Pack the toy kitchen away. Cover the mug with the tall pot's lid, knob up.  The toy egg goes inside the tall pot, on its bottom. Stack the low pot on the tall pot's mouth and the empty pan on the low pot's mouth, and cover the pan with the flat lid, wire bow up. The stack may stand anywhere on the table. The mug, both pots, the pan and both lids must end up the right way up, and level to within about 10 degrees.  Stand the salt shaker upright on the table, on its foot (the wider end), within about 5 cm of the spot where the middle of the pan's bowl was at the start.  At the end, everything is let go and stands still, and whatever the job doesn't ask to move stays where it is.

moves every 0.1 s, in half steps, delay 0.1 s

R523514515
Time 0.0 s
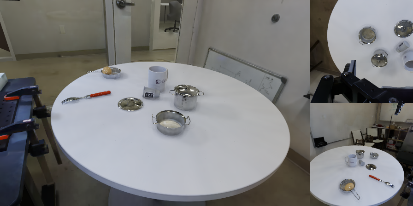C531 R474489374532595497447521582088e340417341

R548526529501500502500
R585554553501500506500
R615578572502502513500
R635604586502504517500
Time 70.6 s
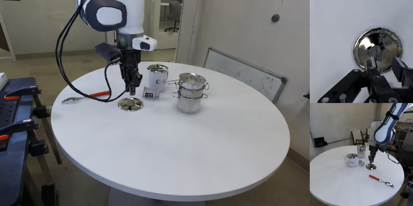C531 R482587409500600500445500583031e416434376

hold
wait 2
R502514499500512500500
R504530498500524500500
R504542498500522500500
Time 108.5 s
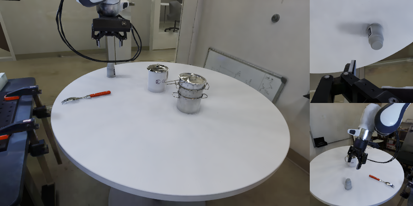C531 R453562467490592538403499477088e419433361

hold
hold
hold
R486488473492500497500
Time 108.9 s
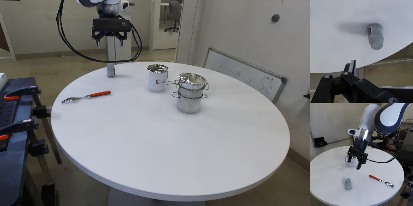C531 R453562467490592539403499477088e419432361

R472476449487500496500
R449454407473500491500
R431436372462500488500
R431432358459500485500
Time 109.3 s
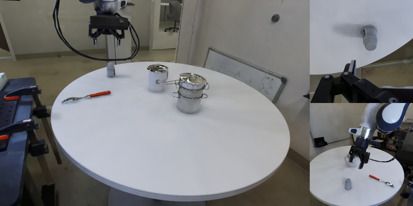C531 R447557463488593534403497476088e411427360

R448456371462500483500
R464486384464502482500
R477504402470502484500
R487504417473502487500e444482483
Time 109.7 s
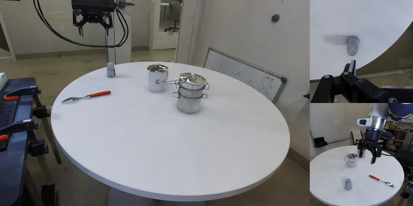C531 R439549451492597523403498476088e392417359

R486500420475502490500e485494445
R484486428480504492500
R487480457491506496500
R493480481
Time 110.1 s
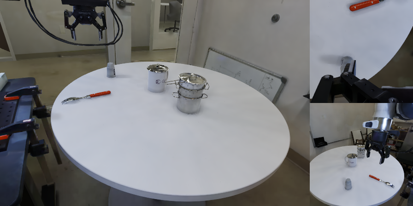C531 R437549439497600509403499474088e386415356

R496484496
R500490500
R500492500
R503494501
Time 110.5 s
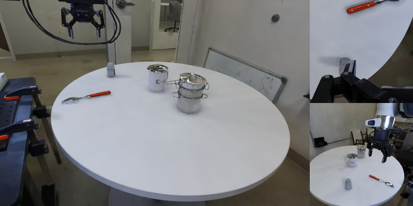C531 R436548439496599510403499475088e387415351

R502496499
hold
hold
hold
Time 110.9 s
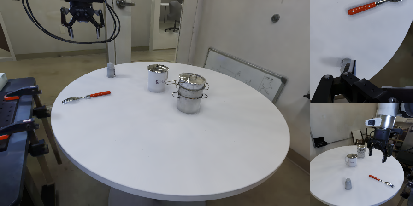C531 R436548438498600510403500477088e387415350

hold
hold
hold
hold
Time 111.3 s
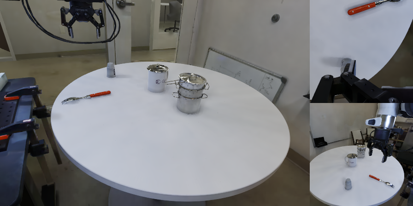C531 R436547438498599510403500477088e387415350

hold
hold
hold
hold
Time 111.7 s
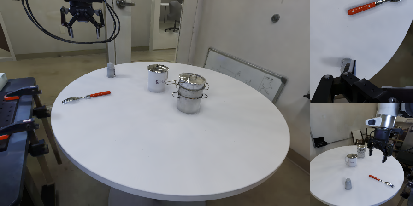C531 R436547438497599510403500477088e387415350

hold
hold
hold
hold
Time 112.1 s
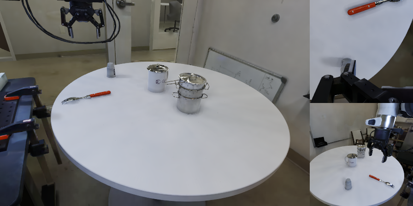C531 R436547438497599510403500477088e387415350

hold
hold
hold
hold
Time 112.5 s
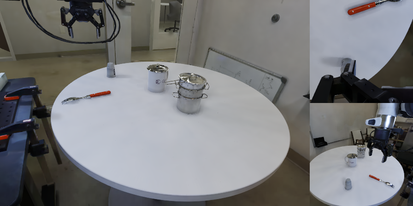C531 R436547438498599510403500477088e387415350

done
